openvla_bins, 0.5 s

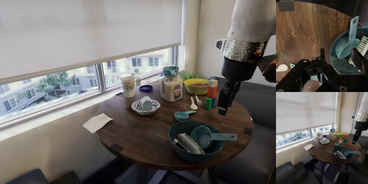R 277 50 495, 6 84 55, -66 44 -61, 50. Camera 413, -7 -92 -38

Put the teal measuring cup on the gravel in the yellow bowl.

125 156 103 147 124 67 146
